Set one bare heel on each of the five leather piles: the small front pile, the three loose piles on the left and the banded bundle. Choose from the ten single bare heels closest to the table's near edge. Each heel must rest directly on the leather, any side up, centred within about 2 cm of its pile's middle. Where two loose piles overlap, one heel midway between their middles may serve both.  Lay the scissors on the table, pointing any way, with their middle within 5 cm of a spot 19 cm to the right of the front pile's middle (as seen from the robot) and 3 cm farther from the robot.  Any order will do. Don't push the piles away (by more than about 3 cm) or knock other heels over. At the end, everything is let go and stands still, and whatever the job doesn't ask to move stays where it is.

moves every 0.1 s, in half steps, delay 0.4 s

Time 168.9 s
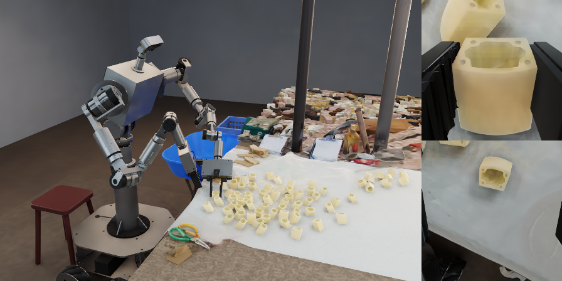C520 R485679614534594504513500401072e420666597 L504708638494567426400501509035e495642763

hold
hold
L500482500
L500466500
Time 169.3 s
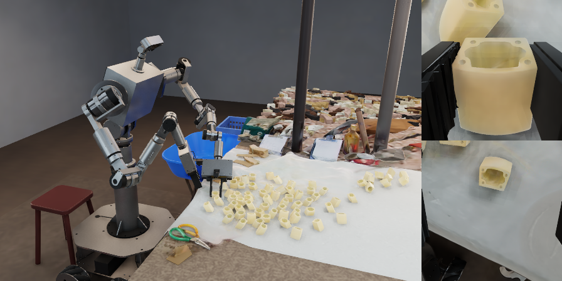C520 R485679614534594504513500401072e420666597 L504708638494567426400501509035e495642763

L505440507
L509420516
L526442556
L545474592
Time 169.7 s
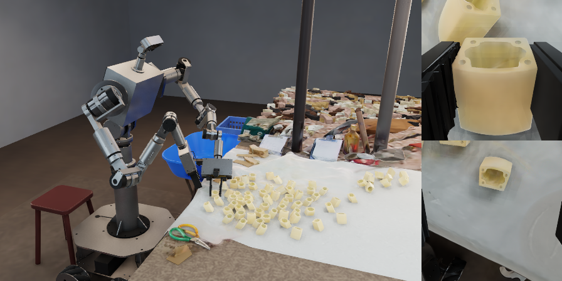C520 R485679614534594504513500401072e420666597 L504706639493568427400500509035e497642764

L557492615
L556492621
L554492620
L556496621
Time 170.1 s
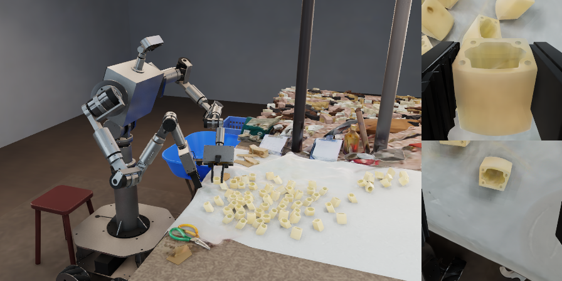C520 R485679614534594504513500401072e420666597 L507693647493567426400500509035e508641774

L556494623
L558494623e510504618
L558494623e502500615
L556496623
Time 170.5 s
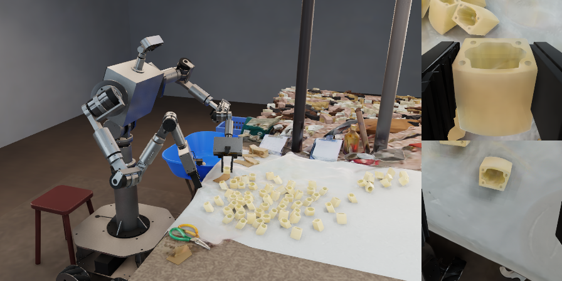C520 R485679614534594504513500401072e420666597 L519691672494567426400501509035e518644799

L558494623
L558494623
L560494624
L556492623e476478593
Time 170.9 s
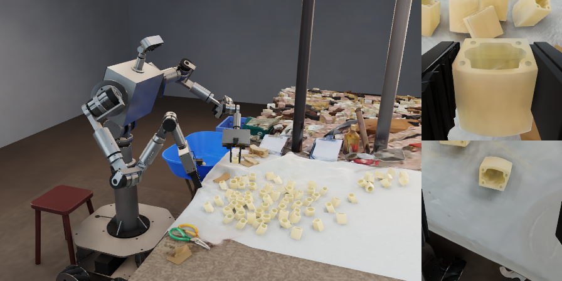C520 R485679614534594504513500401072e420666597 L530689698493567426400501510035e521643824

L556492623e469482586
L556494623500496502490
L556492623
L554492620
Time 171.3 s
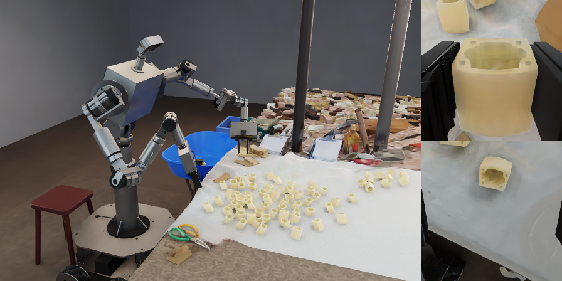C520 R485679614534594504513500401072e420666597 L542687725493567426400501510035e519637846

L556492623
L556492621e474492538
L551500608e479502524
L545504594
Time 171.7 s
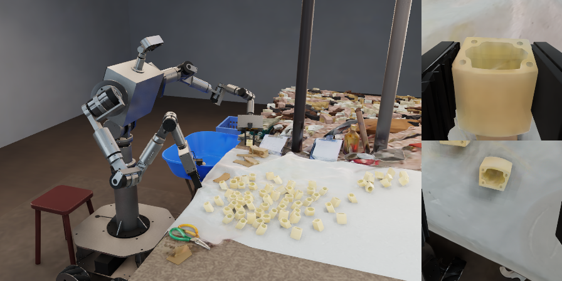C520 R485679614534594504513500401072e420666597 L553686751493567426400500510034e514632861

L527516552
L514528513
L502518500
L500504500
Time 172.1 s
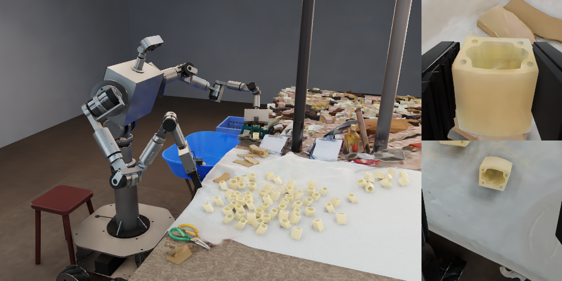C520 R485679614534594504513500401072e420666597 L564685775493567427400500509035e510629868

hold
hold
hold
L507506485
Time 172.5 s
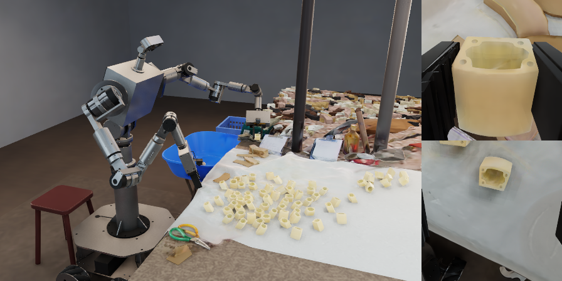C520 R485679614534594504513500401072e420666597 L566689780493567426400499508035e509631868

L514512470500500498490
L510528471
L506544481
L502538492
L499526496
L498512498500500500515
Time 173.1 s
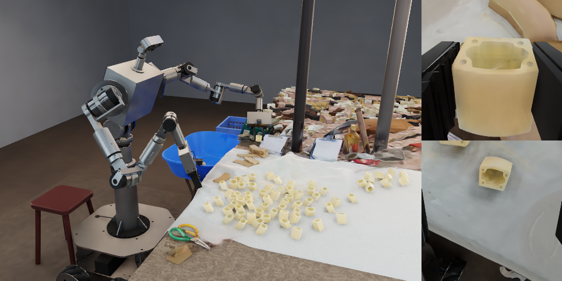C520 R485679614534594504513500401072e420666597 L568690776494567426400500508035e511632865

L500504500500500500515
L500502500500500500508
hold
hold
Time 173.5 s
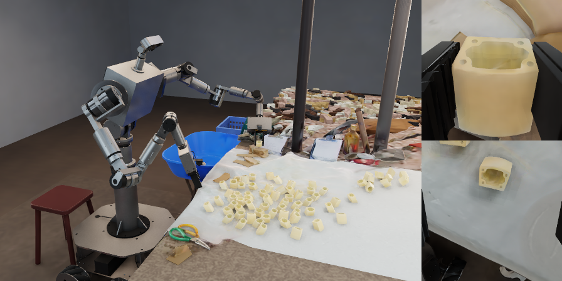C520 R485679614534594504513500401072e420666597 L569697774494567426400500509037e511636862

hold
R507508507500502498500 L502488513
R515514515 L503476525
R530530532500502492492 L503462537
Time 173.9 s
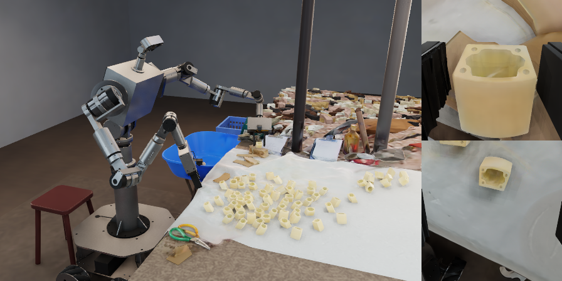C520 R485679614534594504513500401072e420666598 L569698774494567426400500508049e511636862

R546544548501502484492 L500452543
R545556550503502484491 L491462502501482506500
R545560543503504486492 L482478458504464513500
R530548526502504490495 L465490426506456520500
R508520510 L472496444504472513500e497494506
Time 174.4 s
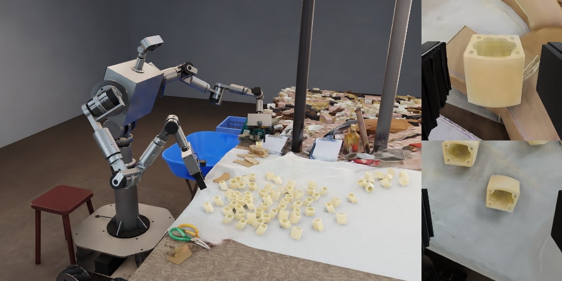C520 R491684618540591504511499401066e418668601 L569692780494568426400501509049e510632866

R505516505500500498500 L472498446504476511500e505498495
R506510501 L480494445502474511500
L476496444504476509500
L478494445504474511500
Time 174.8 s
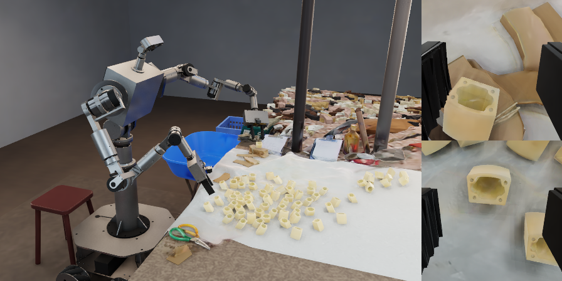C520 R499694626549587505509500400056e410673607 L565687771506569428402490482049e508626872

L467488418503464515500
L460492388504446523500e529582404
L451490364503436525500e532610353
Re502496490 L449488352503434525500e533606309
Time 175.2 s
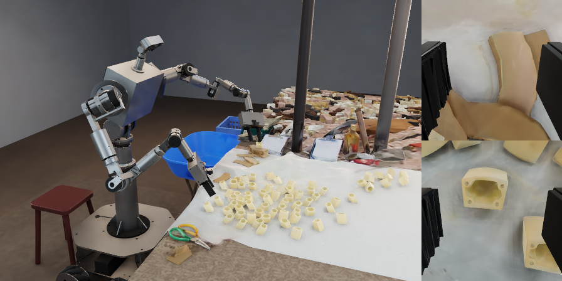C520 R500695626550587504508500400056e409674607 L561686759515572432410482461049e510627868

Re502496488 L453490354504436523500e523578288
L446494357502442523500
L450502368503442525500
L450508370505444525500
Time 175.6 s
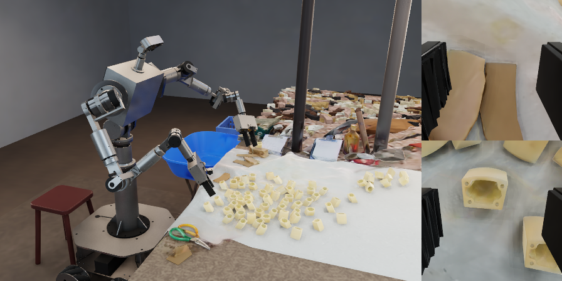C520 R500695626550587504508500400056e409674607 L553687740527579446436473428049e515639849

L450508370506444523500
L459520384504446523500
L464526393504450521500e437458353
L482526435505464515500e455466406
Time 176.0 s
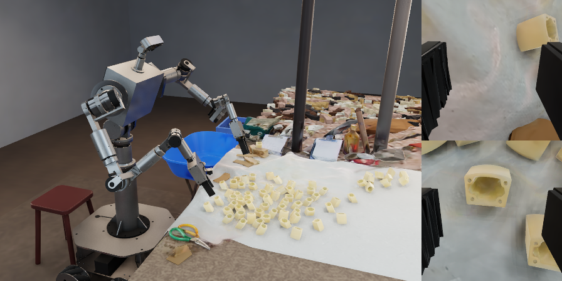C520 R500696626549587504509500400056e409673606 L544688712534587464483468407049e515649805

L498526477504476511500
L502512490501488504500
hold
hold
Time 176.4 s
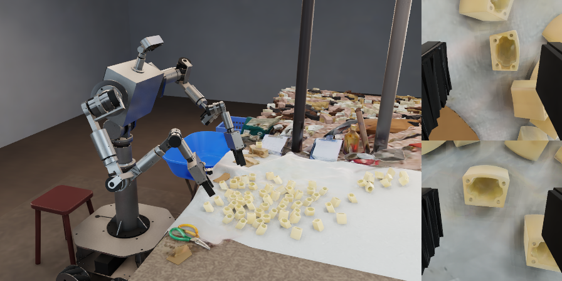C520 R500696626549587504508500400056e409673606 L536692689531593480525472407048e506643773

hold
hold
R509508506500506500500 L505518495
R517518509500510500500 L509536487498502502500
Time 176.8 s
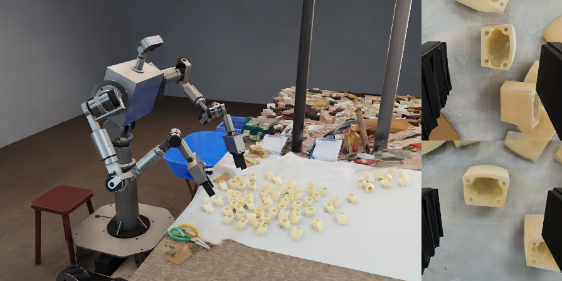C520 R500696626549587504508500400056e409673606 L537695687529594484534474410048e503640767

R524534511500510500500 L511546486
R531546508500510500500 L514554489
R523540507 L511542494
R516532503 L507528495
R512524500 L505516497500500500460
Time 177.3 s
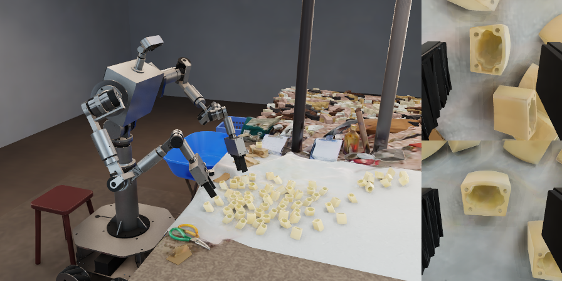C520 R502698626550587501503500400056e410674608 L538699685529594482533472410048e502640767

R510520500 L502506500500500500460e509492504
R506512501498500500460 L500498500500500500477e513488505
R502506500498500500460 L500492502500500498478
R500502500500500500466 L500494500500500498478
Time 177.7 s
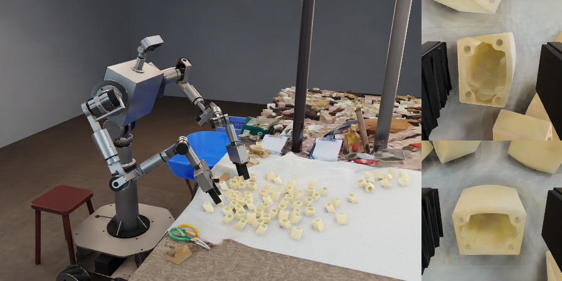C520 R508706627550587500500500400056e410675611 L541707683529594482533472410036e500641765

R500500500500500500466
R500500500500500500466
hold
hold
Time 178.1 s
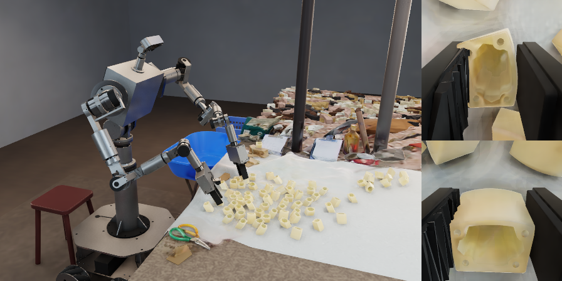C520 R509708627550586499500499400034e410675611 L540707683529594482533472410023e502640766

R500482500 L499482504
R500464500 L498464508
R502430502 L496440520
R503404507 L494420531498498500490
R507424546 L497446571496490499490
R506456585 L500480608494482497490
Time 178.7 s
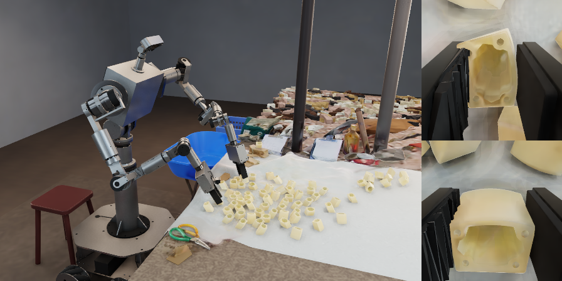C520 R508706628550587499500499400034e411674612 L540705684529594483533473409023e503640767

R504474619 L503500631494480497490
R503480633 L504504635496480497490
R502484635 L503502633494480497490
R502486637e514488609 L501502635494480497490
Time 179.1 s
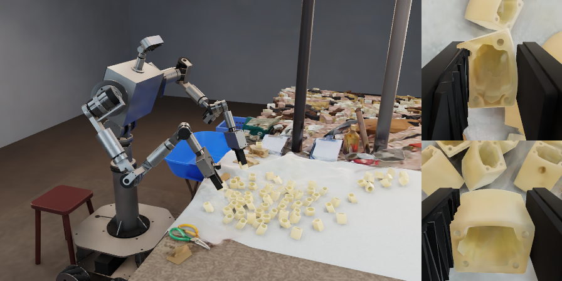C520 R509691634550587499499499400034e421671615 L539692695531593482538470412023e509642776

R502492637502496500490e505484609 L502508627496480497490
R499498640 L504512619494482497490
R501522622 L502526572496486499490e469534565
R503544602 L505536529498490500490e468528528
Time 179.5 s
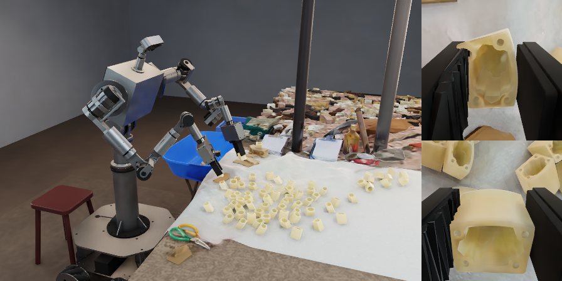C520 R509687661550587499499499400034e427669633 L539691723536592483549466420023e511653799

R502546562 L502524511
R505540525 L499506504
R503522505
R500506500
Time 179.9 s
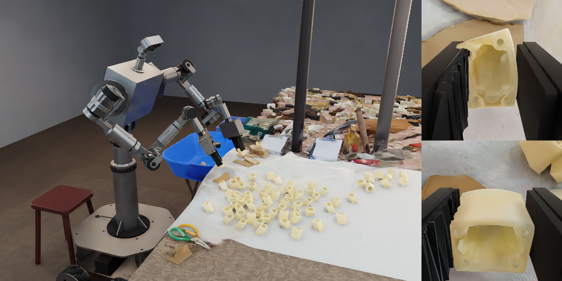C520 R510690689550587501500500400034e428666651 L540694743540590484558462428023e508660817

hold
hold
R507512497 L507514495503498496490
R515526495 L514526489505496493490
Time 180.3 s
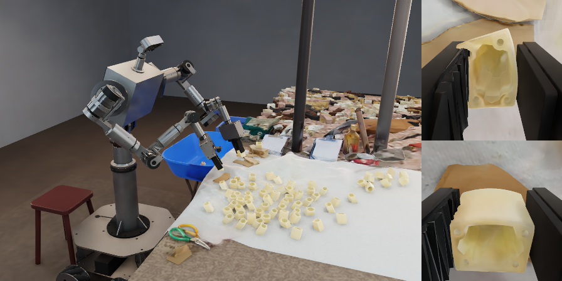C520 R511697695550587501501500400034e426666654 L540697744540590485559462429023e506661818

R515536497500502500490 L512536488505496495490
R513540496 L510542490
R505532497 L505532497
R500522498 L500522502
R500512500500500500514 L498512502500498498516
